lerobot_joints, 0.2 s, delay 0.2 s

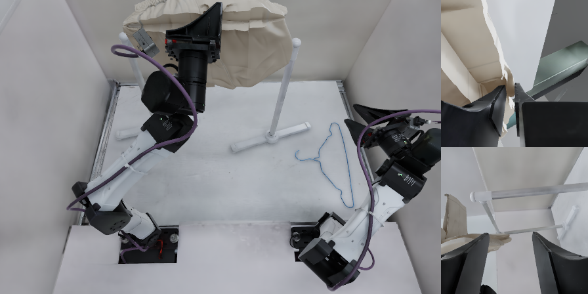R joints -47 46 61 -24 -62 82, 247 -318 403, 96 28 -9, -9 -1 -100, 55. L joints -52 85 107 19 -39 -60, 307 56 662, 86 -8 50, -50 3 86, 9. Camera -161 47 956, 49 0 -87, -1 -100 -1
{"right_j1.pos": -46.9, "right_j2.pos": 46.2, "right_j3.pos": 61.0, "right_j4.pos": -24.3, "right_j5.pos": -62.4, "right_j6.pos": 82.4, "right_grip.pos": 62, "left_j1.pos": -52.1, "left_j2.pos": 84.7, "left_j3.pos": 107.2, "left_j4.pos": 18.8, "left_j5.pos": -38.7, "left_j6.pos": -60.1, "left_grip.pos": 11}

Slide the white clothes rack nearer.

{"right_j1.pos": -47.4, "right_j2.pos": 46.7, "right_j3.pos": 61.8, "right_j4.pos": -24.9, "right_j5.pos": -62.8, "right_j6.pos": 82.0, "right_grip.pos": 63, "left_j1.pos": -52.1, "left_j2.pos": 84.7, "left_j3.pos": 106.8, "left_j4.pos": 18.8, "left_j5.pos": -38.7, "left_j6.pos": -60.1, "left_grip.pos": 0}
